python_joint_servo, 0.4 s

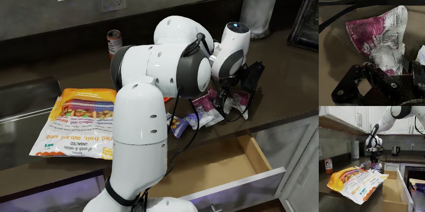R joints -9 36 -25 -105 22 135 -100, 545 -346 16, -1 0 -100, -81 58 1, 63. Camera -316 -5 1047, 64 -7 -76, -12 -99 0
arm.servo_j([-0.156, 0.629, -0.441, -1.826, 0.384, 2.363, -1.745])
arm.gripper.move(0.063)

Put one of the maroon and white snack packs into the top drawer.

arm.servo_j([-0.150, 0.650, -0.427, -1.774, 0.373, 2.335, -1.708])
arm.gripper.move(0.023)
